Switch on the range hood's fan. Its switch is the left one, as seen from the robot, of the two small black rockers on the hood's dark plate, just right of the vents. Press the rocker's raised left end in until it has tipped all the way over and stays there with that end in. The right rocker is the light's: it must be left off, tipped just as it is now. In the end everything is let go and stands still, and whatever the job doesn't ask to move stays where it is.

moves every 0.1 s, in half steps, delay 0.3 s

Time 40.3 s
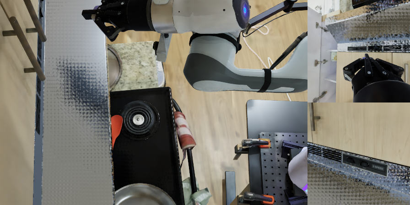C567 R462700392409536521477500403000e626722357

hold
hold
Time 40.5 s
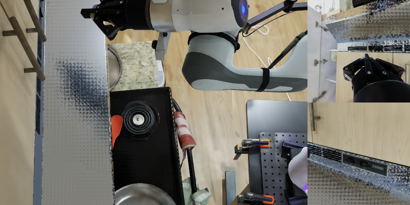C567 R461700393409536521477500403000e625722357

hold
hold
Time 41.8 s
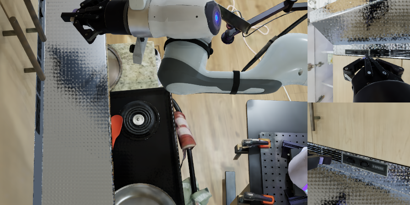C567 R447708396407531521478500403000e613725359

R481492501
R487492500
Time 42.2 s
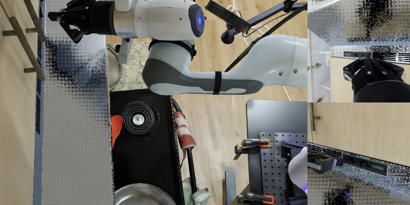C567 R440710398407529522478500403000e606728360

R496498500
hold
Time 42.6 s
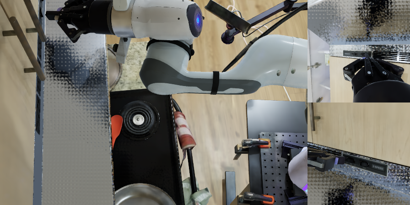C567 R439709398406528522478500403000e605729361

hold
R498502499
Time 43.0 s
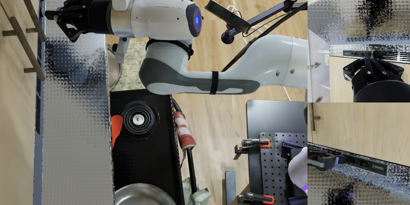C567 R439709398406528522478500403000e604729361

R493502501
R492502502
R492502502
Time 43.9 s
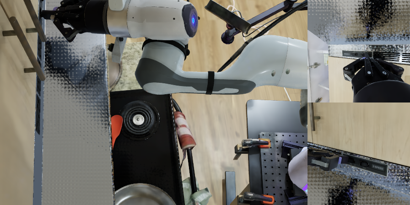C567 R437709398406527522478500403000e602730361

R487510502
R487510502
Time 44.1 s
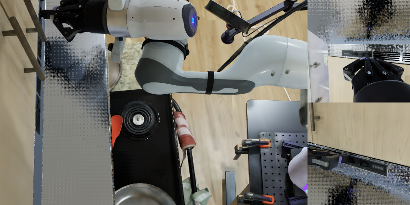C567 R436709398406527522478500403000e602731361

R487512502
R487512502
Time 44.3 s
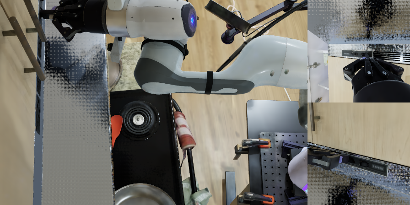C567 R436709398406527522478500403000e601731361

R487512502
R487512502
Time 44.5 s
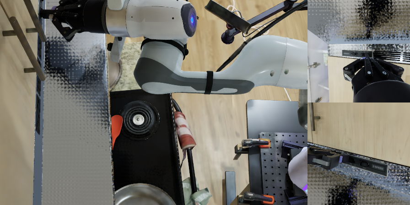C567 R436708398406527522478500403000e601731361

R487512502
R487512502
R487514502
R487514502
R505508498
R524502493
R555494486
R585484480
R612480473499500497540
R628480468499500497540
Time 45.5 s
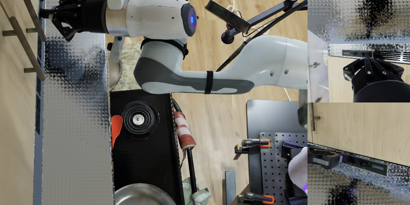C567 R436708398406527522478500403000e602731361

R617490467499500497540
R603502468499500497540
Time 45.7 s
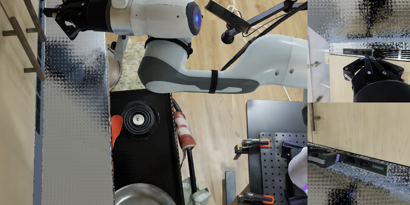C567 R440706398406526522478500403002e605729361

R578514473497502496540
R558520476497502496540
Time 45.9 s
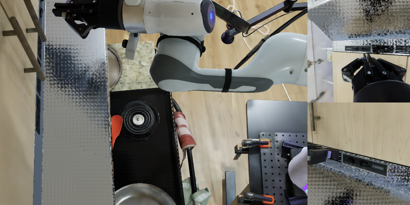C567 R447702397406526522478500403016e612726360

R539520482497502496540
R528520485496502498540
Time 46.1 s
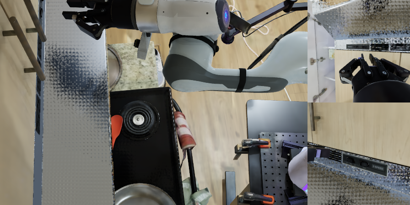C567 R453700396406526522478501402033e618724359

R522516489498502499534
R520514488498502499526
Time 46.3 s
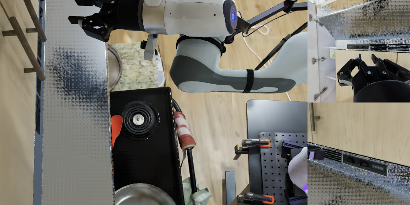C567 R456700395406527522478501402050e621723358

R519512490498502499517
R519510490497502501509
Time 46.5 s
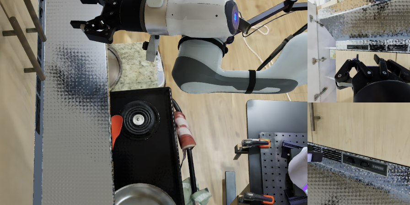C567 R456701394406527521478501402067e622723358

R516508491
R513508493
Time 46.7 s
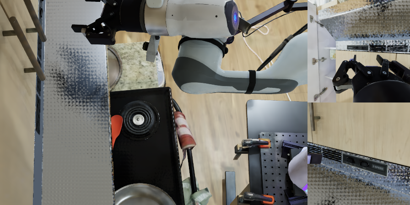C567 R457701394406527522478501403084e622723358

R509506496
R503502499
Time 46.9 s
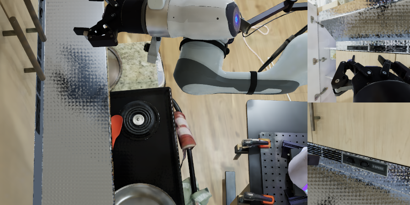C567 R458702394406527522477501403089e623722358

hold
R496498503
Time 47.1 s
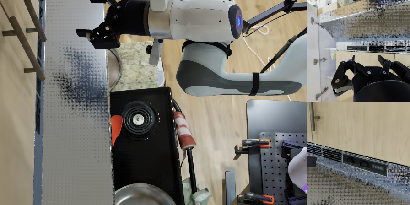C567 R459702393406527522477500403089e625722357

R496498503
R496498503
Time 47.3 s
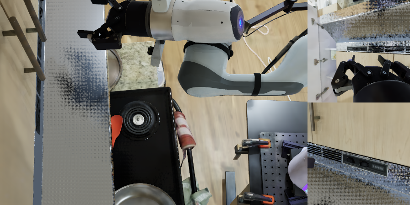C567 R459703393406527522477500403089e626722357

R496498503
R496498503
R496498503
R495498502
R496498500
R496498500
R496498500
R495498502
R495498502
R496498503
R497498501
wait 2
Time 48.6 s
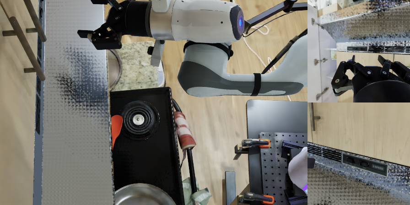C567 R459703393406527522477500403089e626722357

hold
hold
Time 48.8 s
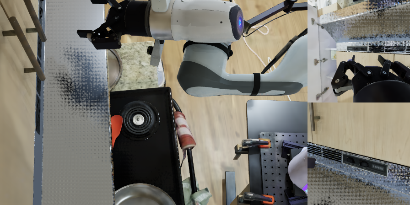C567 R459703393406527522477500403089e625722357

hold
hold
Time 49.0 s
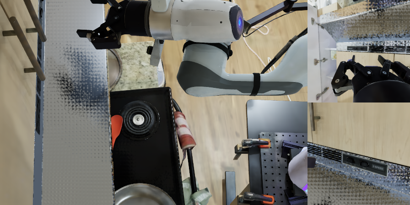C567 R459703393406527522477500403089e625722357

hold
hold
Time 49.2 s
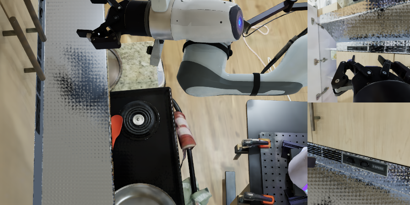C567 R459703393406527522477500403089e625722357

hold
hold
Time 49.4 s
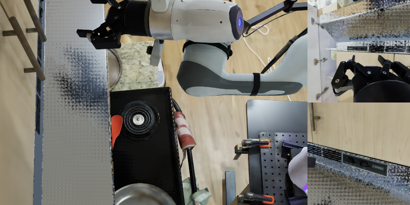C567 R459703393406527522477500403089e625722357

hold
hold
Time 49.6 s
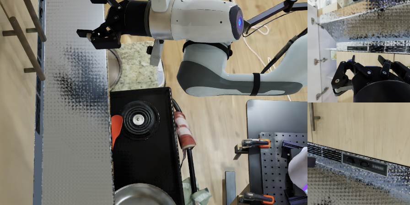C567 R459703393406527522477500403089e625722357

hold
hold
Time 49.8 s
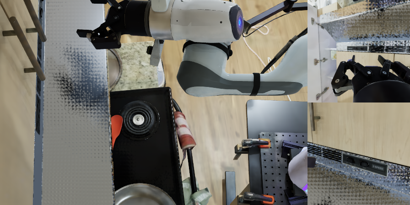C567 R459703393406527522477500403089e625722357

hold
hold
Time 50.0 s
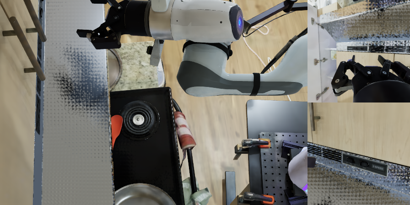C567 R459703393406527522477500403089e625722357

done
